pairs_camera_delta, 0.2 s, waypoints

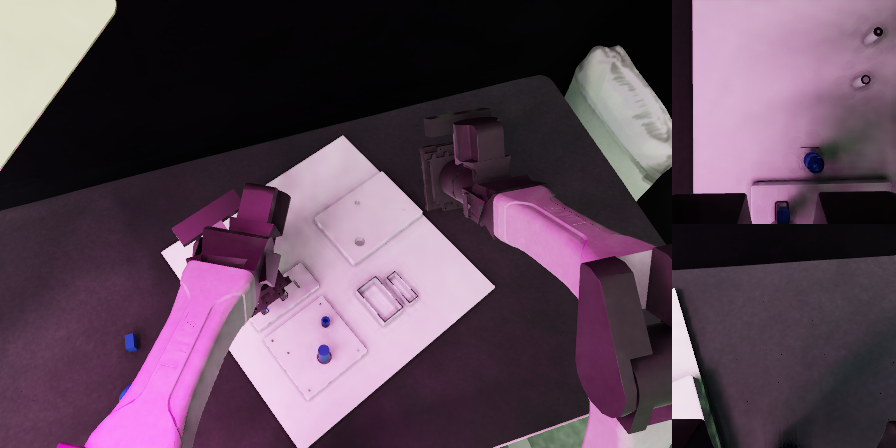R 175 -54 860, -16 -28 95, 97 -19 11, 37. L -111 115 745, -22 16 96, 78 -56 27, 7. Camera 757, 0 -47 -88

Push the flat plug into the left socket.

R: rotation rx=+0.1 ry=+0.0 rz=+0.0 grip=-1 | L: position x=-1 y=+4 z=+4 rotation rx=-0.6 ry=-0.3 rz=+0.0 grip=-7
